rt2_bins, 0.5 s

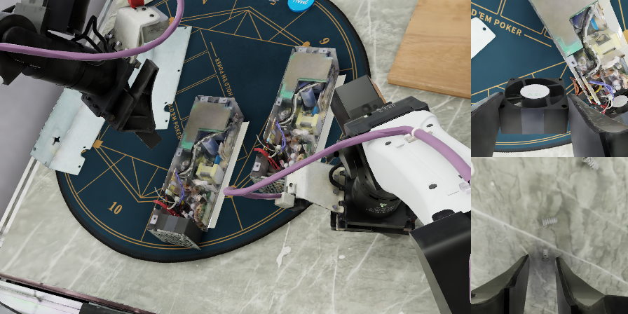R 258 -152 18, -2 26 -97, 100 9 0, 21. L 355 202 144, 32 -26 -91, -61 -79 1, 54. Camera 5 -206 701, 42 36 -83, 19 -93 -31

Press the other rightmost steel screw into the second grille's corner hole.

0 128 129 128 128 128 128 195 123 58 129 131 131 166 133
